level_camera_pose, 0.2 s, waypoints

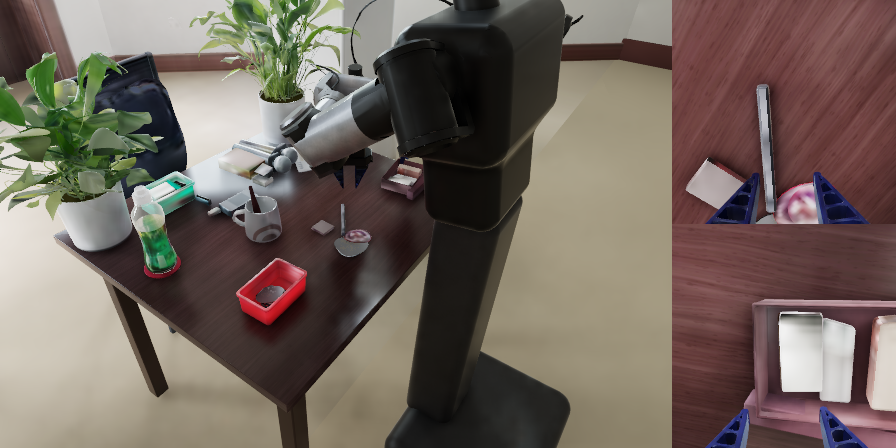R 200 741 1257, -21 98 -8, 45 17 88, 42. L 34 739 1116, 3 99 12, 100 -3 -3, 34. Camera 843, 0 62 79, 100 0 0
R550685564479598492545517588042 L509685529503599512600497497034

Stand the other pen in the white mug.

R550685564479598492545517588041 L508697529502599510600498498034
